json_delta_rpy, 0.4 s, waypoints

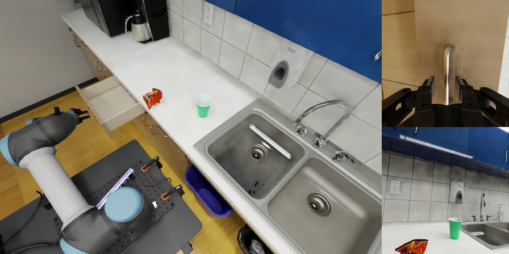R 37 796 69, 92 -1 -38, 38 1 92, 33. Camera 72 -271 1036, 37 45 -81, 77 -64 0

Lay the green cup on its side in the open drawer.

{"arm": {"position": {"x": -5.5, "y": -32.7, "z": 105.8}, "rotation": {"roll": 0.3, "pitch": 12.3, "yaw": 0.0}, "grip": 0.39}}
